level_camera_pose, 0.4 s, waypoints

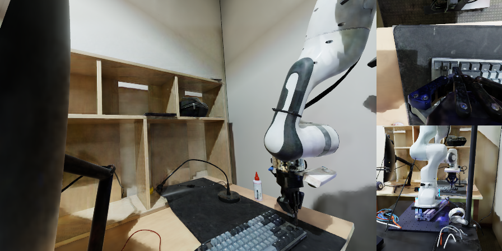R 335 304 487, 0 100 -1, -88 -1 -48, 0. Camera 376, 0 -7 100, 100 6 0
R584576372500600499412499452000

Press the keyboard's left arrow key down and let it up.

R584562372500600499412499452054
